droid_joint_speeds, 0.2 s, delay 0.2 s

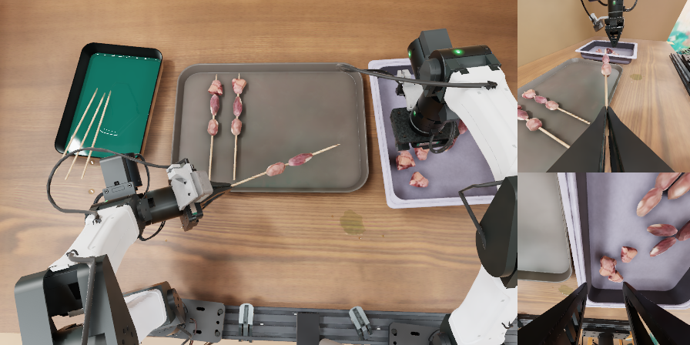R joints 13 116 94 -72 0 0, 358 -170 94, -8 -1 -100, 21 -98 0, 47. L joints 21 78 22 -16 69 71, 236 171 102, 43 -84 -33, -89 -46 0, 3. Camera 32 53 880, 29 7 -95, 11 -99 -4

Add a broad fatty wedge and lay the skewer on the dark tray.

[0.00, 0.00, 0.01, 0.00, 0.00, 0.01, 0.50, 0.00, 0.00, 0.00, 0.00, 0.00, 0.00, 1.00]
